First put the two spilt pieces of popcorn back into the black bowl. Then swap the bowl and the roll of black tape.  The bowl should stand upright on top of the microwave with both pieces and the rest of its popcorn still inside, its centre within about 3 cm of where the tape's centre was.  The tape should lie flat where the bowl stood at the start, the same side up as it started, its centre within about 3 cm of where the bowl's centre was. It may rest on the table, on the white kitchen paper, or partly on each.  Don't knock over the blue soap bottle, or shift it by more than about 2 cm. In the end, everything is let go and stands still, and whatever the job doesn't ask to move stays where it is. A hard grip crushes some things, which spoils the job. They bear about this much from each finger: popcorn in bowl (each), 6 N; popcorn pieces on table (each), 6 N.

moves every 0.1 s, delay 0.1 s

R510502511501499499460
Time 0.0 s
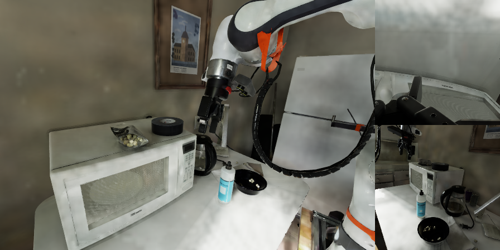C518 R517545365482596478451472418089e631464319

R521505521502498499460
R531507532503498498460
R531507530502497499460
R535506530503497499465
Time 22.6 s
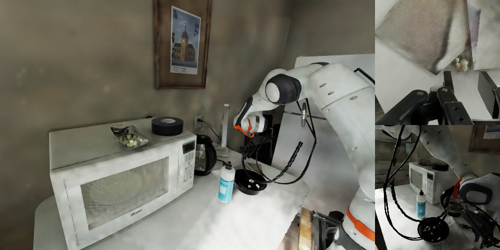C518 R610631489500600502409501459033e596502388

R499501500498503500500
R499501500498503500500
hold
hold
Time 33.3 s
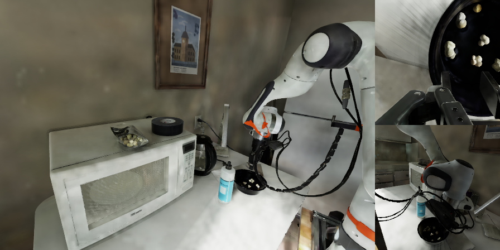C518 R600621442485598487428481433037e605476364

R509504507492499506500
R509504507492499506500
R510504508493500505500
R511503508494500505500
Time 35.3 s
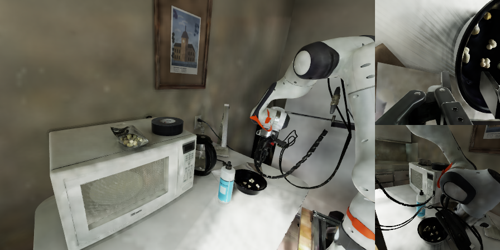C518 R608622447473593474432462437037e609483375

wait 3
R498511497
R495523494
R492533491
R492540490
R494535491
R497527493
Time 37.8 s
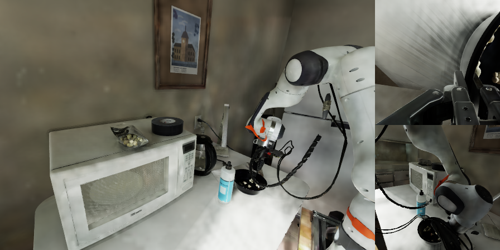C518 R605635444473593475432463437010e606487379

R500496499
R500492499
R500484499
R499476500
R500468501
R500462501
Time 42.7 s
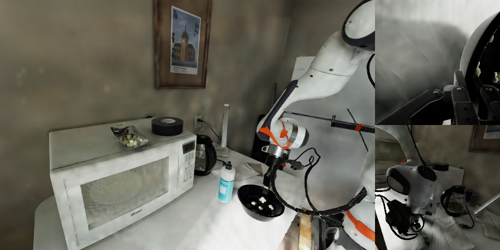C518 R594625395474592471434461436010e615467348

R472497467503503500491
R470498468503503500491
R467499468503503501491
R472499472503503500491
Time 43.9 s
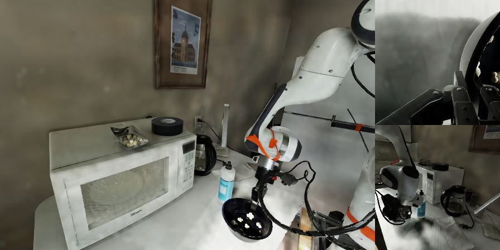C518 R575630378472592472433460438010e608467345

R497513500
R498512500
R500510500
R501507500
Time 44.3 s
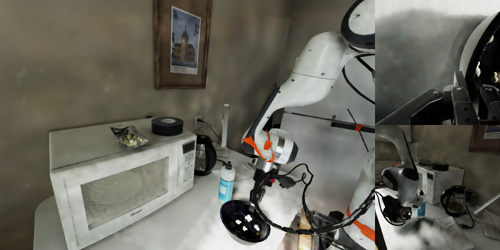C518 R573632378471592472433460438010e605468347

R502505501
R502503501
R503503501
R503503501
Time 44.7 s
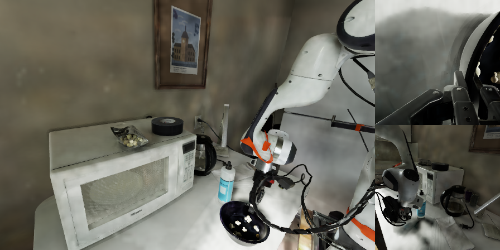C518 R573633378472592473433461437010e603469348

R503503499
R503502498
R502501498
R502500498
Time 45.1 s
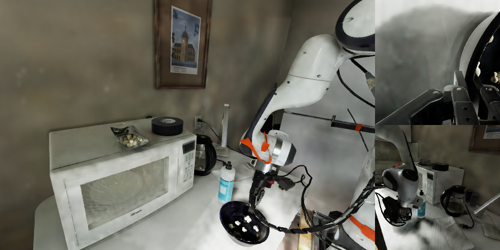C518 R574634379472593474433462437010e603469348

R502499498
R501499498
hold
hold
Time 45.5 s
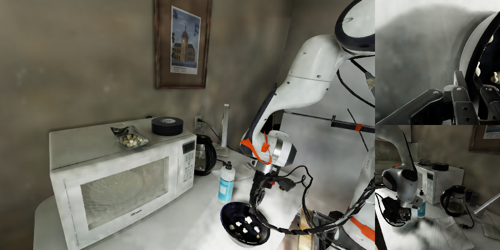C518 R574634378473593474432463436010e602469348

R499498500
R499498500
R499498500
R499498500
R499498500
R499498500500500500531
R500498500500500500531
R500499500500500500530
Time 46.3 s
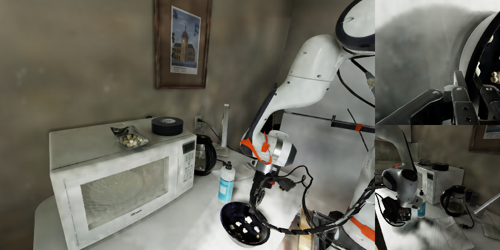C518 R574634378473593475433463436015e603469348

R500499499500500500520
R501500499499500499511
hold
hold
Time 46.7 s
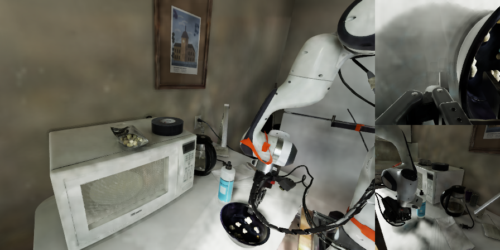C518 R574634378472593475433463436040e603469348

hold
hold
hold
hold
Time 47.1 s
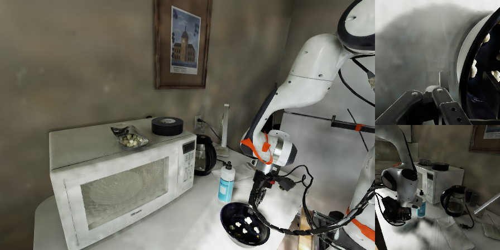C518 R574634378473593475433463436040e603469348

hold
hold
R504484505
R509468510
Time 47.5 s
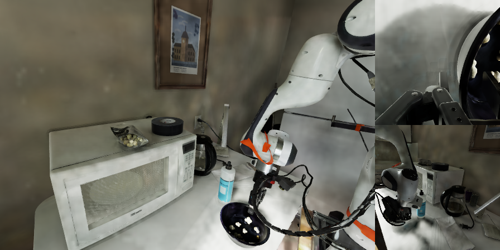C518 R574634378474593474432463436040e604468347

R510451513
R509438513501502503500
R500425507503503502528
R492418502505503501528
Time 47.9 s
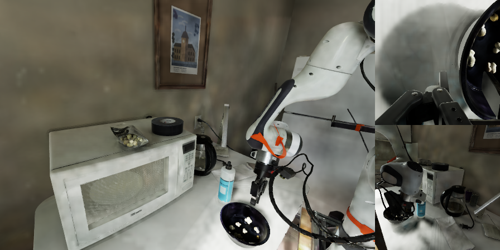C518 R577623382477593473432465436041e614465339

R484414498507502499526
R479413496508502498517
R475416499508501497507
R473420503507501496500
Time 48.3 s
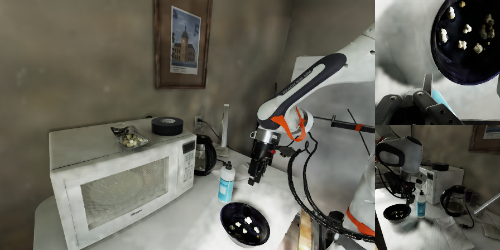C518 R571600383479595478431469435069e630464317

R466425511508501495500
R461429517508501494500
R454436522508501494500
R449440525508501493500
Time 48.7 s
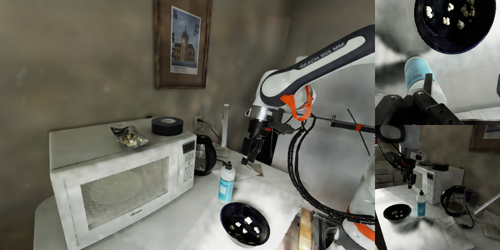C518 R561578385483598487429479433069e636467303

R443446528507500493500
R439450530506500493500
R435455534505499493500
R433459538505499493500
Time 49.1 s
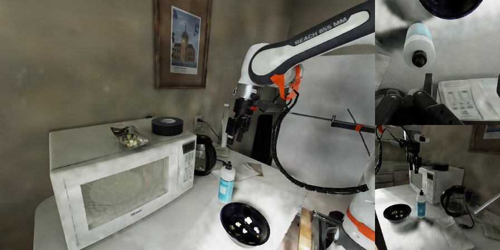C518 R544558393488599500427492432069e631465306

R438468538503499494500
R444476537501499494500
R450482535500499495500
R461489529499500496500
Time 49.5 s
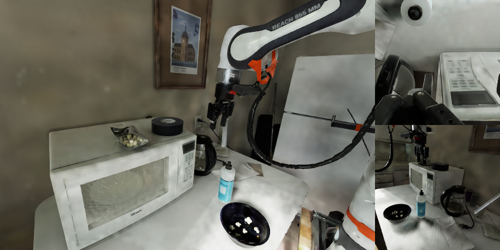C518 R530548402493600507427499432069e622463316

R462491529498500497500
R462491530497499498500
R458489533497499498500
R464492529497499498500
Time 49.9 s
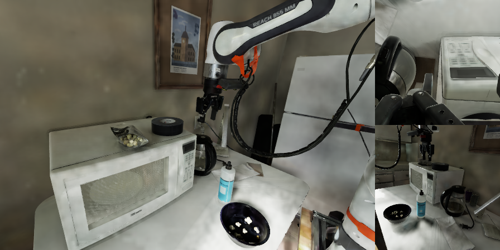C518 R522545408494600508426501432069e615463324

R462495532497499498500
R461497534497499499500
R458497537496499499500
R464498531496499499500
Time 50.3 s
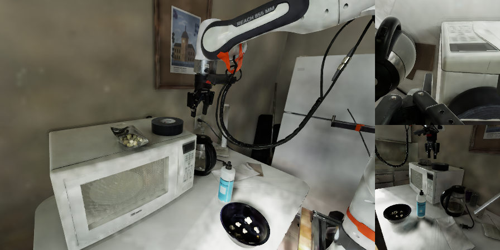C518 R513542417495600508426502433069e608465333

R463500533496498499500
R461500534496498499500
R459500536497498499500
R463501531497499499500
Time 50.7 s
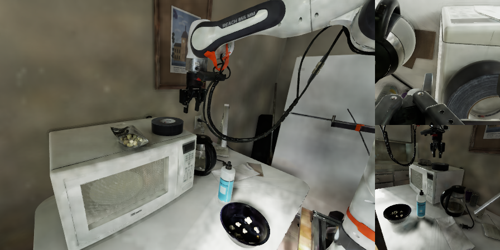C518 R505540426495600508426502432069e601468343

R465502528496499499500
R468503524496499499500
R471503522497498500500
R474503520497498500500
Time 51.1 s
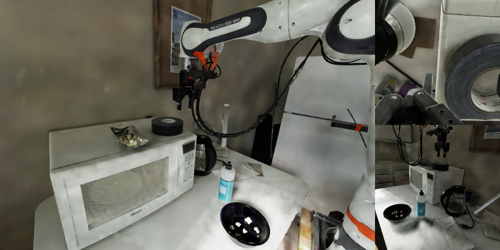C518 R498539433496600507426502433069e594473352

R478504517497498500500
R481504514497498499500
R483504512497498499500
R484505510497499500500
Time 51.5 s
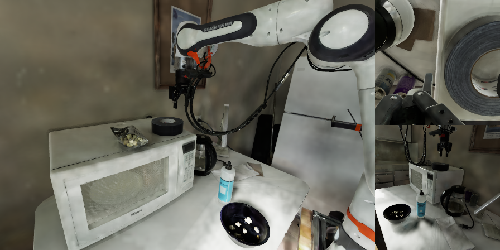C518 R494538438495600507426502433069e590477356

R485505510497499500500
R486506510497499500500
R489506509497498499500
R491507507497498499500
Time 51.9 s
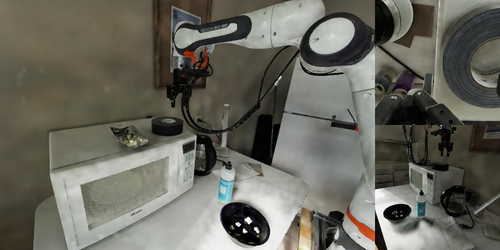C518 R491537440495600507426501433069e587480359

R493507505498498499500
R494507503
R495507502
R496506502
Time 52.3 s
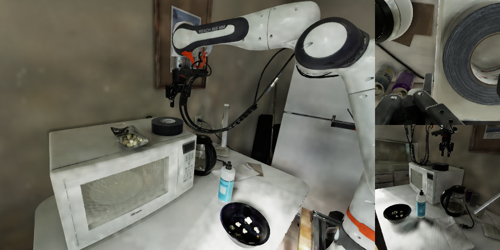C518 R490538441496600506426501433069e585482361

R497505502
R498503502
R500500501
hold
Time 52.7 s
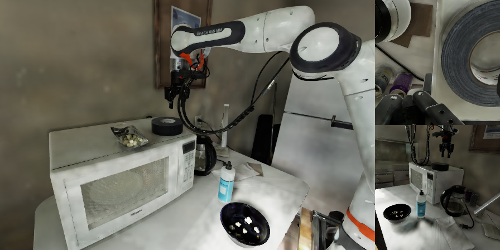C518 R489540442496600505426501432069e584483362

R502498499
R502499499
R502500499
R502500498
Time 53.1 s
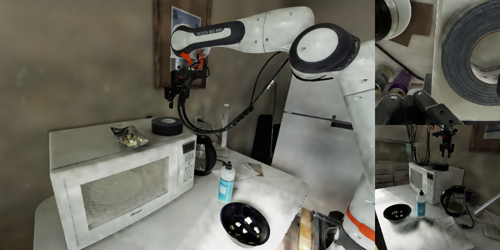C518 R489539442496600505427501432069e584484362

R502500498
R501500498
R501500498
R501500498
R501515499
R500529500
R499542502
R498550502
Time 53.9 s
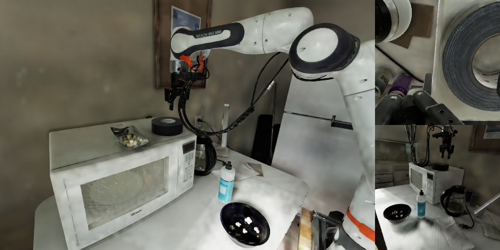C518 R489545442497600505427501431069e584484362

R498552501
R498542500
R498530500
R497520500
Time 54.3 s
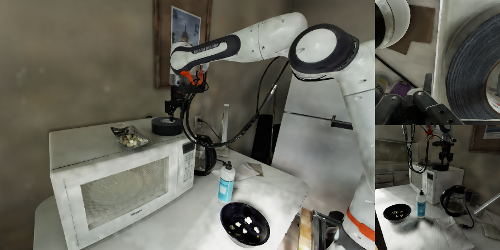C518 R489557442498600505428502431069e584484363

R496512500
R496508500
R496505500500501503460
R496504501500501503460
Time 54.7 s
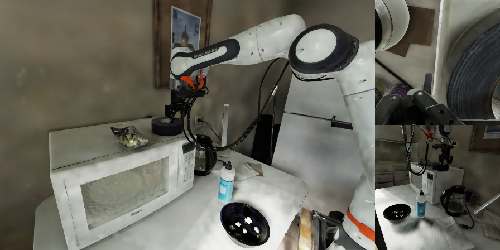C518 R490560442498600505428502431067e584484363

R496503501500501503460
R496502500500501502460
R496502500500501502460
R498502502500501502460
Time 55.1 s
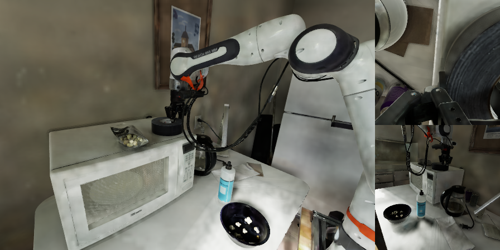C518 R489561442497600504428501431042e584484363

R498502502500501502460
R498502502500501502460
R498502502
R498502502
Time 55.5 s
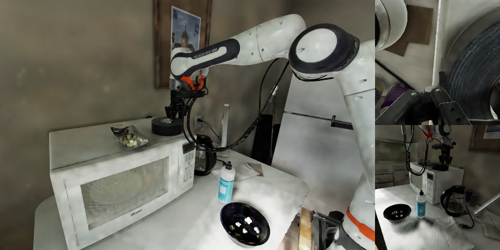C518 R489561442497600505428501431042e584483363

R498502502
R498502502
R498498501
R498494501
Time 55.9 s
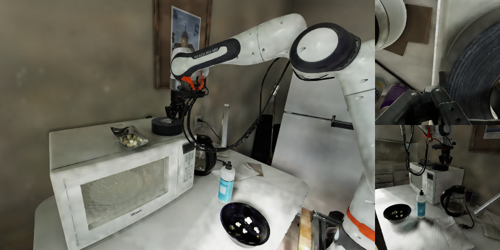C518 R489561442496600505427500431042e584483362

R498486501
R498478501
R498469501
R498461501
R497461499
R497466497
R497472495
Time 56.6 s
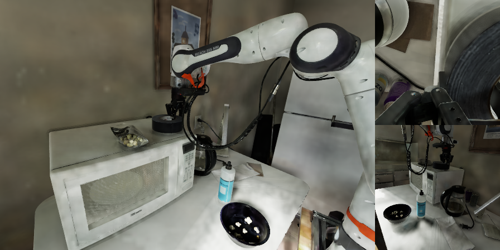C518 R489557444495600505427500432042e585483363

R498477494
R498478493
R498478493
R498480494
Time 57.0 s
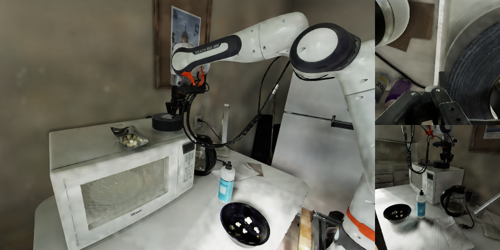C518 R489555444495600505427500432042e585483363

R498485495
R499491496
R500498498
hold
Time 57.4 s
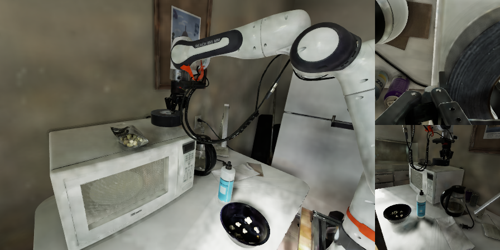C518 R488550442495600505427500432042e584483362

R501503500
R501503501
R501503501
R501503501
R501503501
R501503501
R501502501
hold
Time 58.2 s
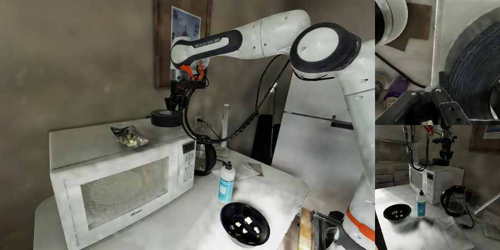C518 R489551442496600504427500432042e584483362

hold
hold
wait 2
R514500501
R529500501
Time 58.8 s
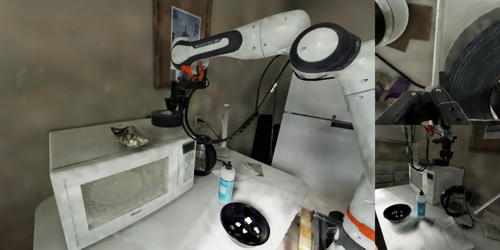C518 R489551442496600504427500432042e585483362

R543499501
R541497499
R546495496
R548496494
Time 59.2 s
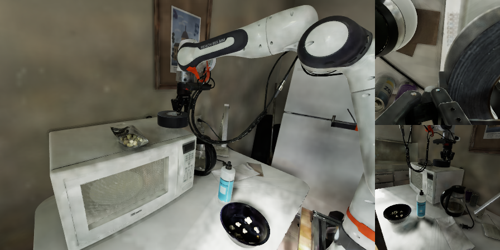C518 R499552444496600504427500432042e590479359

R552497493
R542498493
R544498493
R545498493
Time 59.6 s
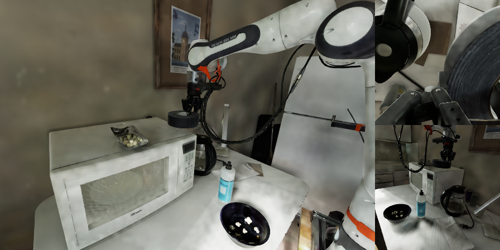C518 R510552444496600504426499432042e596474355

R549498493
R540497494
R542497494
R543497494
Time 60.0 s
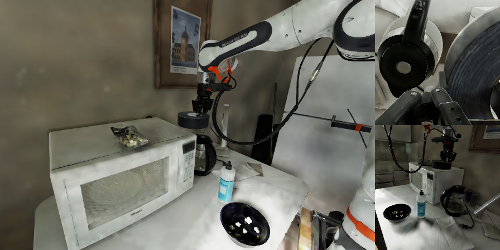C518 R522552443496600504426499432042e602470350

R547497494
R538497494
R540496494
R541497494
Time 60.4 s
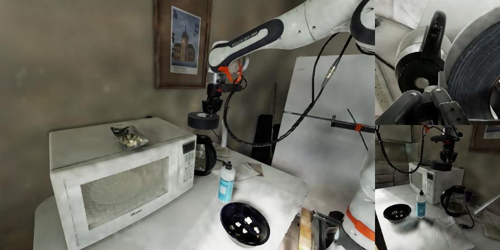C518 R534552443496600503426499432042e607467344

R546497495
R537497496
R539496496
R540496495
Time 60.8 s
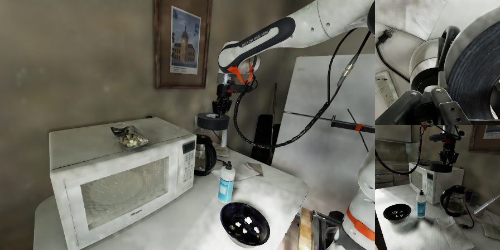C518 R546552442496600503426499433042e611465339

R544497495
R535496496
R537499496
R538502496
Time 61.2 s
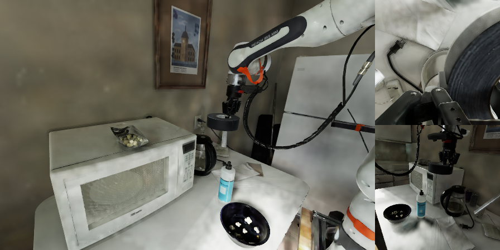C518 R557553442496600503426499433042e615464335

R543505497
R534503497
R533509497
R532514497
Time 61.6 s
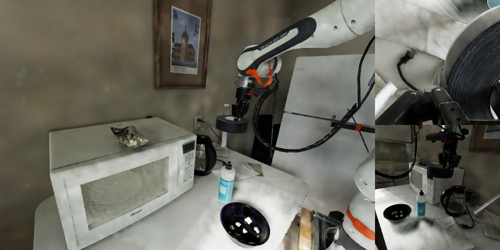C518 R569555442496600503426499433042e618463331

R536520497
R528516497
R526520498
R523525498
